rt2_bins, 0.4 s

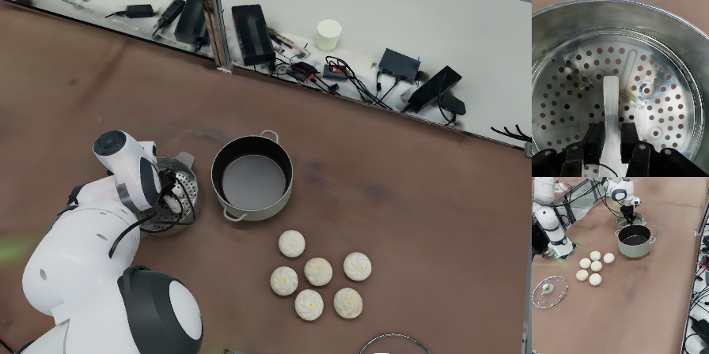R 414 453 37, 0 -1 -100, 94 -35 0, 18. Camera 253 40 953, 34 13 -93, 34 -94 -1

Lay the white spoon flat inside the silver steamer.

0 128 128 128 129 127 129 102
